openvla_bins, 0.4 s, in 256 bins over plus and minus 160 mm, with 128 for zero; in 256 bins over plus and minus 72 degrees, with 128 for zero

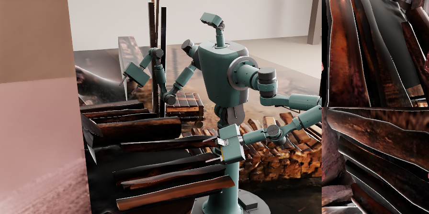R -207 -115 2266, -56 82 -13, 73 56 39, 86. L 195 185 1540, -87 33 37, -5 -80 60, 86. Camera 823, 0 -94 -34

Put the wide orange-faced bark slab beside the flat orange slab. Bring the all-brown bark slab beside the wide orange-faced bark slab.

111 130 135 112 166 121 255 56 135 118 88 139 132 255
